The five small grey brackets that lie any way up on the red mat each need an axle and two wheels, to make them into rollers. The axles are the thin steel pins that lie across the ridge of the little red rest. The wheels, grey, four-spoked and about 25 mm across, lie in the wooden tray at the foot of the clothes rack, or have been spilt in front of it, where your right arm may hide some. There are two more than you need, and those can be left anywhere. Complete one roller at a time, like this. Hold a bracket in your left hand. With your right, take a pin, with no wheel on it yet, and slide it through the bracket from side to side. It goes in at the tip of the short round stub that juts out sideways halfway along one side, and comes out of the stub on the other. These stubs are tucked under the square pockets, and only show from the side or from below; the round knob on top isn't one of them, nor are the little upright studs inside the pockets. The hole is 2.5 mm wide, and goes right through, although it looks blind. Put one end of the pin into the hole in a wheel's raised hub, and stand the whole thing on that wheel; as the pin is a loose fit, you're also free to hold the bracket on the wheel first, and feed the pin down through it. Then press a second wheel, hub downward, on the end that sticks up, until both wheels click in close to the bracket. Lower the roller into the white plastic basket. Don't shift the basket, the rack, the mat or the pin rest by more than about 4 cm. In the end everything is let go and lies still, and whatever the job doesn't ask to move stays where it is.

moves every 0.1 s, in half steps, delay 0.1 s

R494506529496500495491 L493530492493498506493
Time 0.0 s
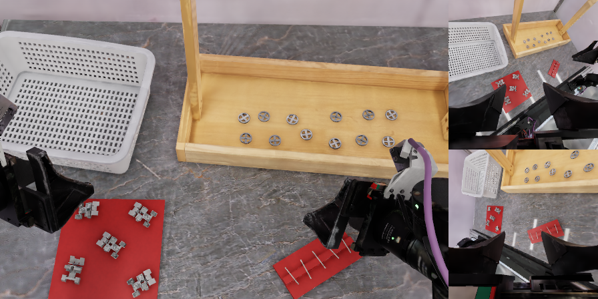C561 R534661312454558567585550514085 L445635317552547571585469458085

R487510556492500488491 L485558486489494512493
R480512581491500484494 L481584478484494517495
R477494600497498482491 L478594475481492520493
R475478607506498484492 L476588474484494523494
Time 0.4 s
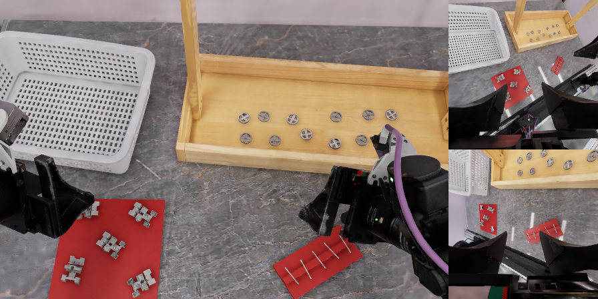C561 R532669317459570558589546507076 L444644316548555568588469463078

R475466607512496484494 L474586474484492523500
R474470610512496484491 L472590477485492525493
R475480605507496481491 L472592475485492525493
R474486603505496480494 L470590477485492525495
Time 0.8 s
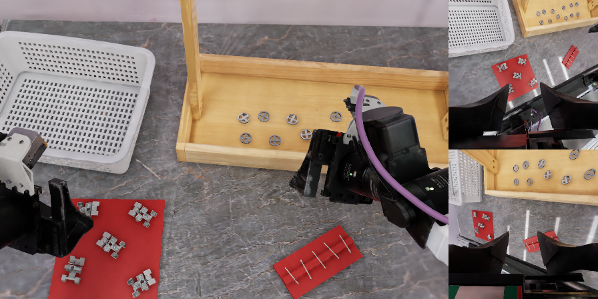C561 R528670334466576555592538506061 L441661312538568563592476469067

R475488599502496479491 L470588477484492523493
R478492594498496478491 L469588478484492523494
R482496587496496478494 L470586477484492523500
R483502584493496477491 L471586479486492525493
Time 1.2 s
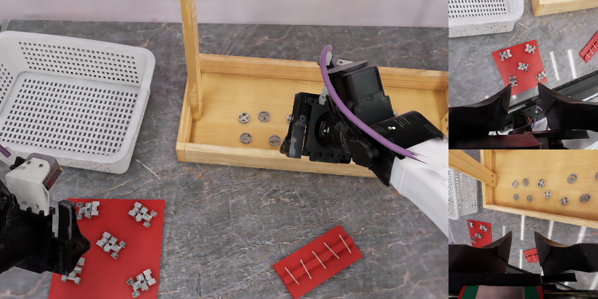C561 R524671348471580553595531506052 L437673308530576558595482475061

R483506578491494476491 L472584483486492525493
R485508575491494476494 L473584485488492522495
R487520562490494474495 L472580489490490522493
R491532546488496474500 L472582491490488522494
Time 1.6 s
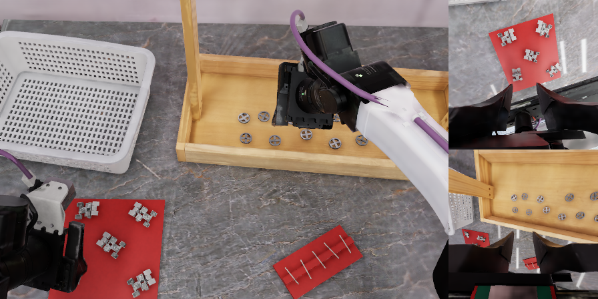C561 R521673363478584549597523505043 L434688303519585549597491477053

R494542535488496472500 L474582491489488520500
R496558522488496472500 L481554499496490514500
R500564513488496474500 L488524508502492508500
R503564503489496476500 L497500518507496504500
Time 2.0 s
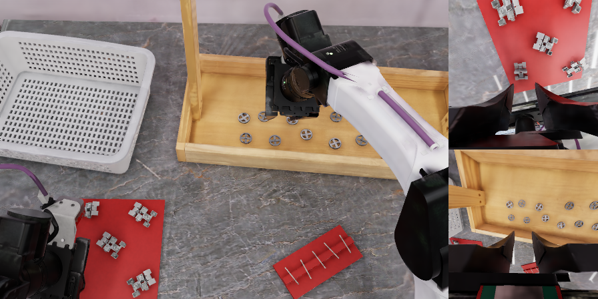C561 R519682370486589542599513505040 L430701299510591541598498481048

R502544506494496481500 L501496516509498502500
R500530508500496485500 L500496513506498500500
R498518509503496489500 L498496509
R496514509504496491500 L498498507
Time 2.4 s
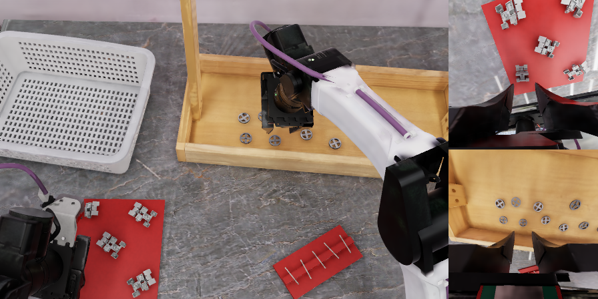C561 R520693369493593536600506504040 L430701301509590544598499482048

R495518510504496491500
R495520510504496493500
R493518512504496493500
R493516512505496494500
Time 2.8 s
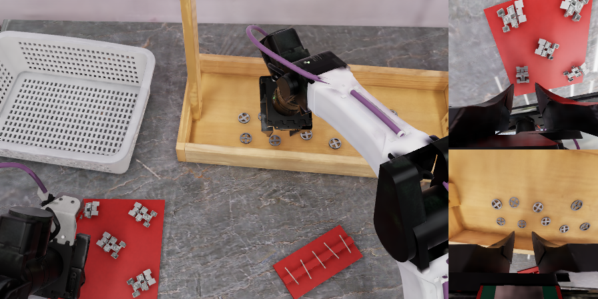C561 R520696369495593535600503505040 L430700301508589545598500482048

R495518510504496493500
R494518508505496494500
R494512508505496494500
R493508506505496494500
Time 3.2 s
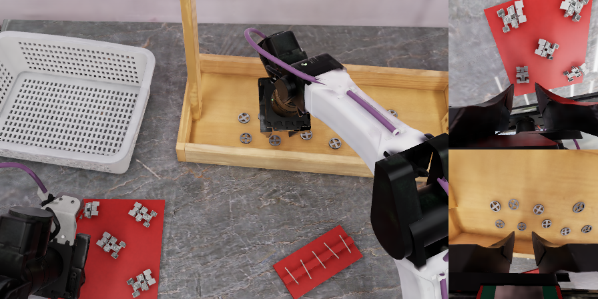C561 R520698370496593535600503505040 L430700301508589545598500482048

R495506504503496495500
R495506504503496495500
R495506504503496495500
R495506504503496495500
R495504504
R497502503
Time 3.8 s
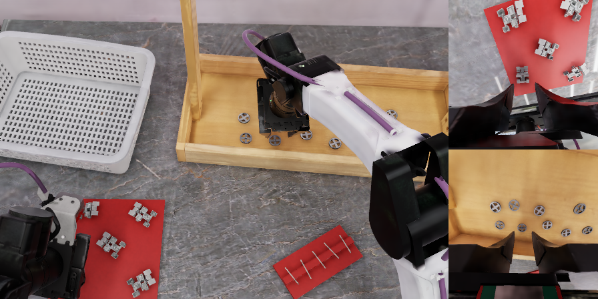C561 R519699370497593536600501506040 L430700301508589545598500482048

R499498504
R501496504
R503496503
R501496502
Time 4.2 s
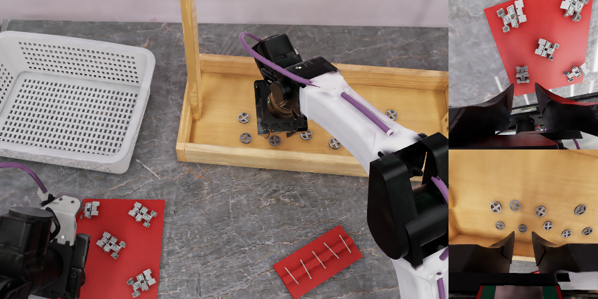C561 R519699370497593537600500507040 L430700301508589545598500482048

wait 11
R501506502 L498508494498498501500
R499512502 L496514493
R499518502 L493518492498494501500
R499524502 L495518497
R498530501 L499514502
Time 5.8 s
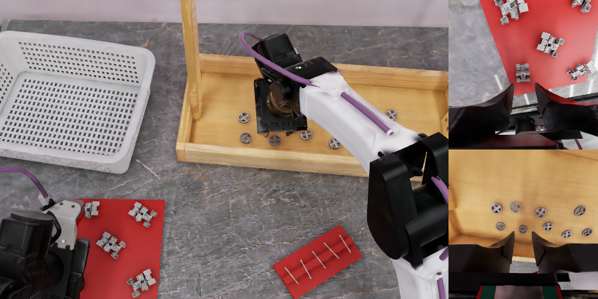C561 R519699371497592538600501507040 L429704299507591542599500483048

R501536496 L500514506
R500542494 L501510510506498500500
R504538491 L501506510506498500500
R504534491 L500500513506498500500
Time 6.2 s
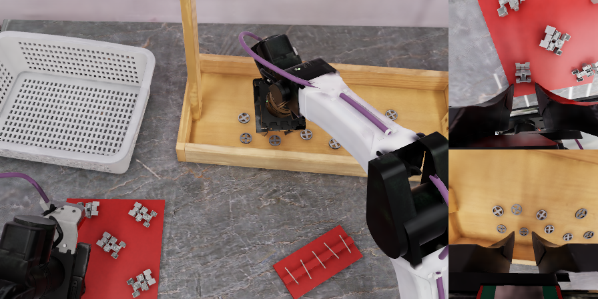C561 R518700372496592539600501507040 L429706298507591541599500484048

R503528489 L501500510
R503526489 L500500508
R503526489 L500498508
R503522489 L500498508
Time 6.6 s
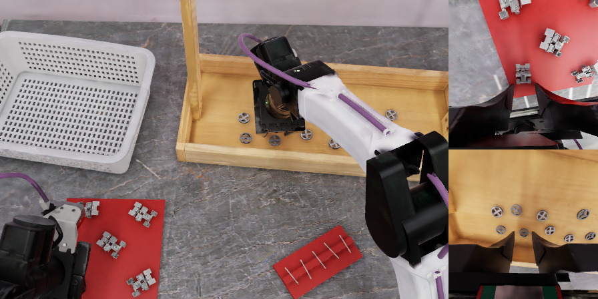C561 R518702372497592539600501507040 L429706299507590543599500484048

R500516494 L500498506
R499506496 L499500504
hold
hold
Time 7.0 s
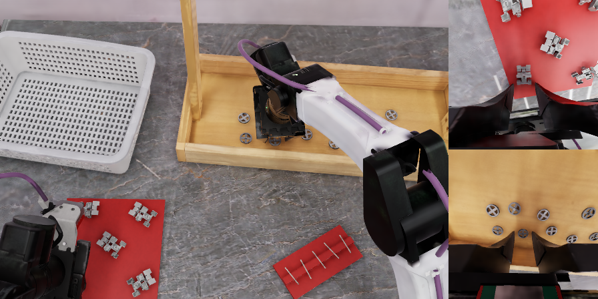C561 R519704371497593537600500507040 L429706300507589544599500485048

hold
hold
hold
R500498500500500500460 L499500498500500500460
R500500500500502500460 L499502498500500500460
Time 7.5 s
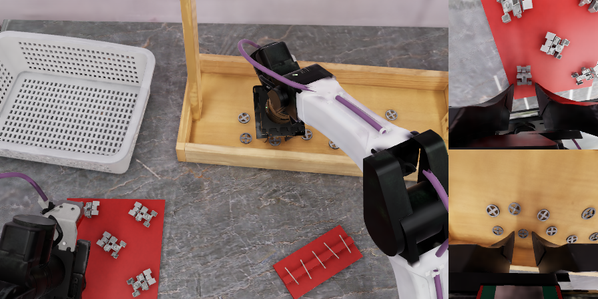C561 R519704371497593537600500507032 L429706300507589545599500485042

R500500500500502500475 L499502498500502500464
R500500500500500500477 L499502498498502501470
R500500500500500500477 L499502498498502501470
R500500500500500500477 L501502498498502501470
